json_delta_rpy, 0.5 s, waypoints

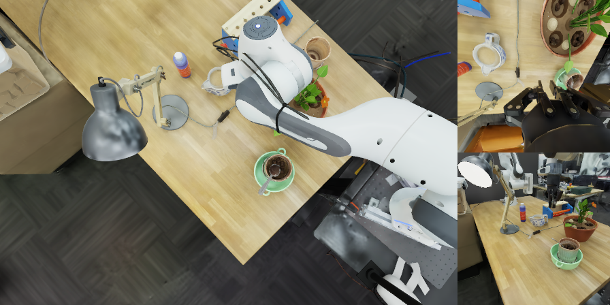R 665 110 219, -16 14 -98, -99 0 16, 26. Camera 578 331 1051, 6 -7 -100, -77 -64 0

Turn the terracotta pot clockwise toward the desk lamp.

{"arm": {"position": {"x": 25.0, "y": -125.1, "z": -26.6}, "rotation": {"roll": -5.6, "pitch": 8.0, "yaw": 3.0}}}
